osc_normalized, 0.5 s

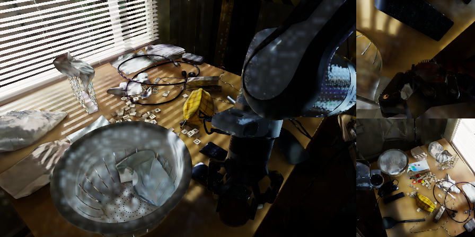R 428 209 79, 3 47 -88, -100 -7 -7, 64. Camera 477 476 529, 19 -74 -65, -97 -26 1

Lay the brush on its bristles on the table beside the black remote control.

[0.029, 0.009, -0.137, 0.011, 0.006, 0.011, 0.45]
